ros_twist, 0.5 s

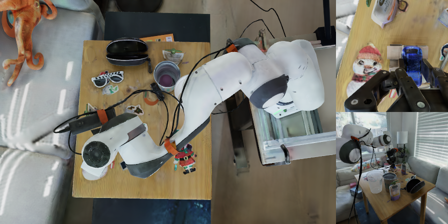R 706 129 79, 4 -24 -97, -98 -17 0, 32. Camera 528 294 1235, -3 -20 -98, -99 14 0

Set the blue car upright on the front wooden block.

twist: {linear: {x: 0.000, y: 0.001, z: 0.004}, angular: {x: 0.00, y: 0.01, z: -0.01}}
gripper: {position: 0.057}
